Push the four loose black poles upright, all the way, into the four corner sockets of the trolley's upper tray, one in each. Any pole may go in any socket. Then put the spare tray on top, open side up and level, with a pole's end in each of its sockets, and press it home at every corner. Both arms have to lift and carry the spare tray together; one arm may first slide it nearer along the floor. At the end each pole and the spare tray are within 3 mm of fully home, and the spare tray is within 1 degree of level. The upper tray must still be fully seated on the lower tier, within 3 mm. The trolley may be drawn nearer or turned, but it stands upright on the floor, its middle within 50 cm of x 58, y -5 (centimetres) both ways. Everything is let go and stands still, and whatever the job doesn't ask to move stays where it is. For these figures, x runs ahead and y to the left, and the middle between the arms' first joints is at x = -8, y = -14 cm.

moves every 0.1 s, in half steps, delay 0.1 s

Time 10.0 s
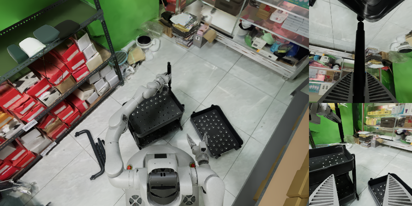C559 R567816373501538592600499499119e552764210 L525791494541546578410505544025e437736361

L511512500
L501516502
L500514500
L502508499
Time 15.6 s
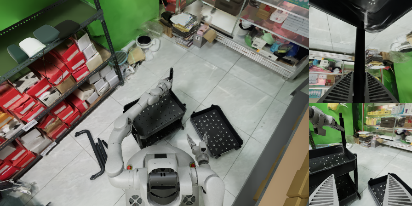C559 R567816373501538592600499499119e552764210 L528807494541545580411501545034e443744361

L500502500500500500505
hold
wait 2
L492498484
L481494466
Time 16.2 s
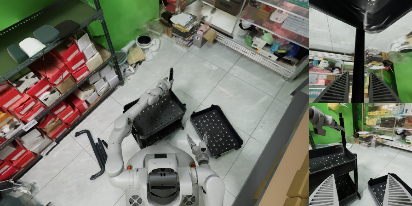C559 R567816373501538592600499499119e552764210 L528807493541545580411501545046e441745361

L458496443499498492500
L440498428499496485500
L405508424499486468500
L384512425498478452500
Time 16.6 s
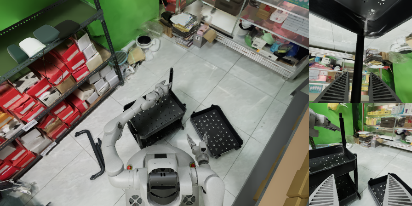C559 R567816373501538592600499499119e552764210 L518804480543539581410512542046e421753352

L372528427495474444500
L375532430495474444500
L378530431497474444500
L380530433497474444500
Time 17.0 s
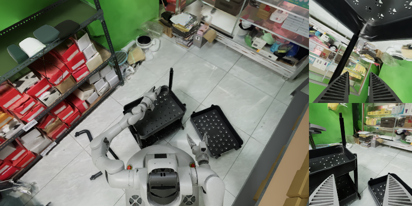C559 R567816373501538592600499499119e552764210 L497805469541525588414543528046e402765336

L380532433495472444500
L380530433495472444500e464550394
L381530430497470446500e475548396
L385546422496470446500
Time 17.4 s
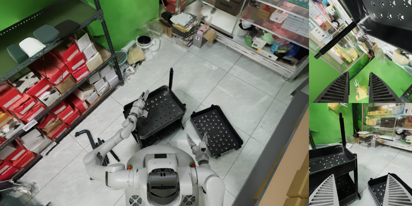C559 R567816373501538592600499499119e552764210 L473806458531510595434574513046e393774317

L385542422496468446500
L382536428498466448500
L388542426498464448500
L390544425496464448500
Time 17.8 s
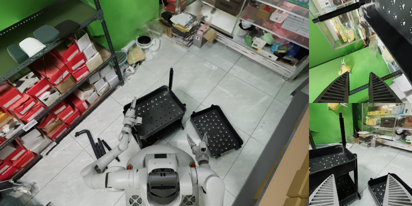C559 R567816373501538592600499499119e552764210 L449811445511503599465594501046e391781300

L398552422494462449500
L402558423495462451500e532548412
L409570424494462449500e543554412
L417584424494462447500
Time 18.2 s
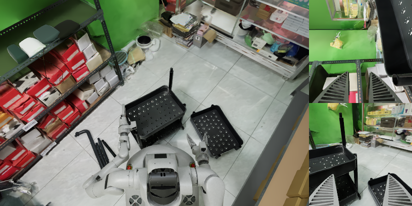C559 R567816373501538592600499499119e552764210 L427820432485505599500600495046e395789284

L427592426494462447500
L433594431492462448500
L441598432492462448500
L447598434494462449500
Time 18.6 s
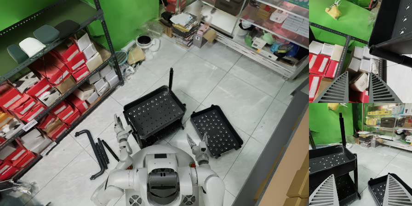C559 R567816373501538592600499499119e552764210 L411837418464518591537593496046e406798270

L454602436494462449500
L456606437494462449500
L461606438494460449500
L465608438494460449500
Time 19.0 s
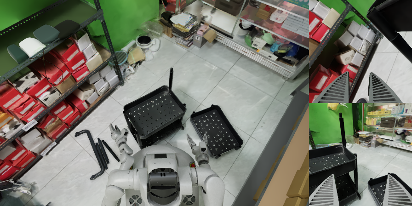C559 R567816373501538592600499499119e552764210 L400857406451537579566575507046e419804262

L470608441494460449500
L471606443495460451500
L478606444495460451500
L480610444495460451500
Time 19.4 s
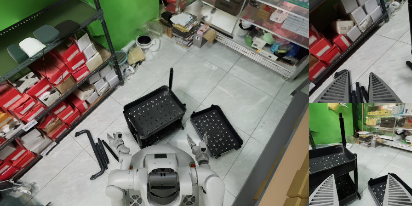C559 R567816373501538592600499499119e552764210 L391878393446557562583549526046e432808260

L485610446495460451500
L487608447495458451500
L492610450497458450500
L496610455498458452500
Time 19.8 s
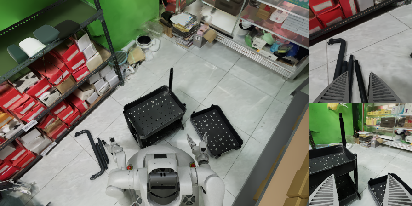C559 R567816373501538592600499499119e552764210 L385901380453576544583523550046e441810265

L499602467498466460500
L502594482499472468500e480504545
L499576498500484481500e470502534
L487556505500492494500
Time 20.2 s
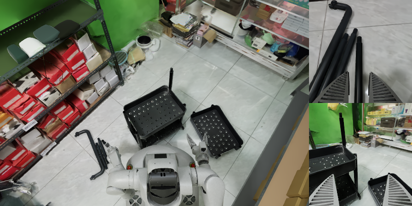C559 R567816373501538592600499499119e552764210 L384922372465588533573504568046e442811273

L491536512
L496524512
L495510510
L496500508
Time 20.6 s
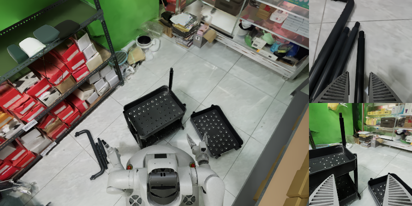C559 R567816373501538592600499499119e552764210 L383929372466589532572503570046e439811277

L498496507
L499496504
L499496504
L498496505
L499498504
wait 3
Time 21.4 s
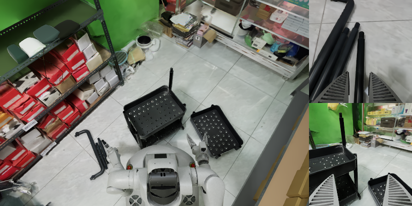C559 R567816373501538592600499499119e552764210 L382929373466588532572502570046e438811278

hold
L494514506
L487528511500502500500
L480542516
L477546519500504500500
L481540518
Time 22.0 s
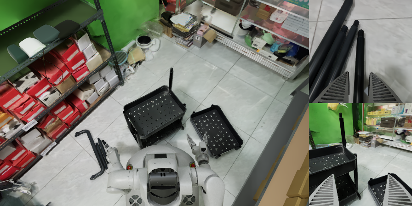C559 R567816373501538592600499499119e552764210 L381935375467589533572501569046e434811282

L483532512
L491524505
L494520502
L496514499
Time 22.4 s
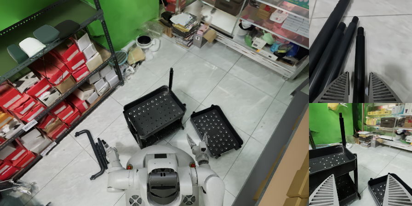C559 R567816373501538592600499499119e552764210 L379942377468589533573501568046e430809288

L497510499
L497506499
L497504499
L497502499499500503460
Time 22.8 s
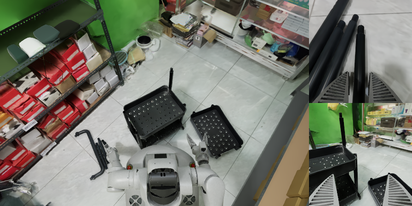C559 R567816373501538592600499499119e552764210 L378943377468589533573501568046e429809290

L499502498499500503460
L499502498499500503471
L501502496498500501475
L501502497500500500475
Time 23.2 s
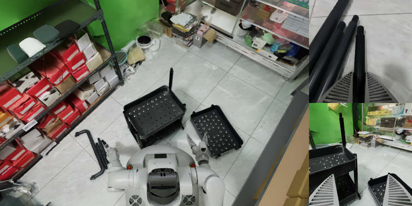C559 R567816373501538592600499499119e552764210 L378943377467588533573502569025e429809290

L501502497500500500475
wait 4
L500480500
L500460500
L503430501501502502490
L506412498
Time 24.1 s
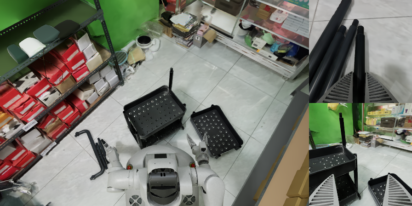C559 R567816373501538592600499499119e552764210 L378937378466588533573502568025e431810286

L515386507506512511490
L523368517511520519490
L531366521515528529490
L532368523515530535490
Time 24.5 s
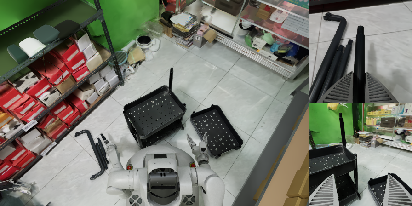C559 R567816373501538592600499499119e552764210 L381914382462582542580506560025e437811273

L535372528518532538490
L537372531519534540490e481476418
L541372532519536542490e467472425
L543370531518536544490
